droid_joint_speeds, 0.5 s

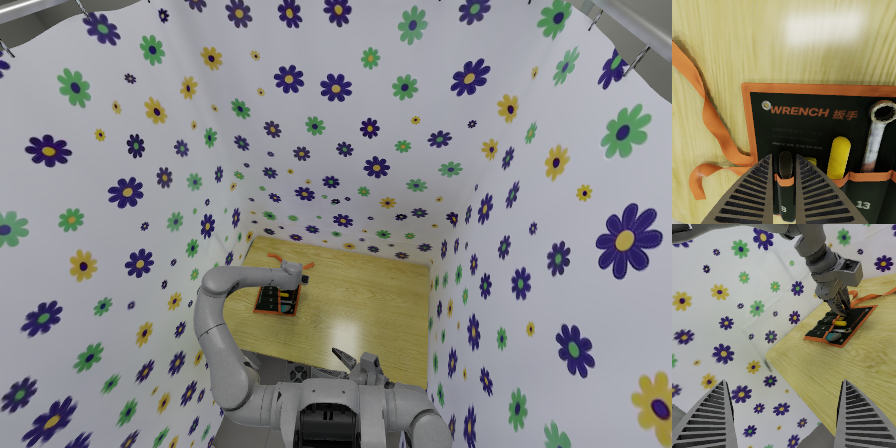R joints -143 4 9 -166 5 -43 66, 169 31 185, 40 87 -30, 65 -50 -57, 119. L joints -31 38 128 -109 -31 65 -32, 551 265 27, 28 28 -92, -96 10 -26, 22. Camera -62 -25 1293, 62 2 -79, 3 -100 -1

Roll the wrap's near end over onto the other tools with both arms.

[0.00, 0.00, 0.00, 0.00, 0.00, 0.00, 0.00, 0.01, -0.50, 0.68, 0.26, 0.03, 0.10, -1.03, -0.57, 0.82]
